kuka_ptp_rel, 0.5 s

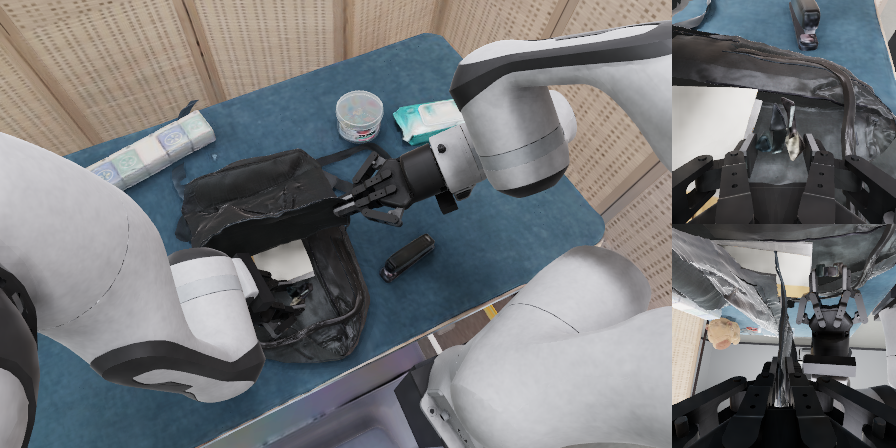R joints 22 -33 -43 -172 54 123 -5, 305 -143 220, 17 89 -43, -99 15 -7, 5. L joints -13 4 -23 -163 -124 147 120, 257 -14 51, 11 -66 -74, -99 -16 0, 40. Camera -12 -5 805, 44 -17 -88, -38 -93 -1

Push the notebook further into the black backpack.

R: PTP_REL {A1 0.02, A2 0.02, A3 -0.02, A4 -0.03, A5 0.03, A6 0.10, A7 -0.06}
R: GRIP(0.0)
L: PTP_REL {A1 -0.36, A2 1.47, A3 0.07, A4 1.25, A5 -2.64, A6 0.67, A7 1.52}
L: GRIP(80.4)
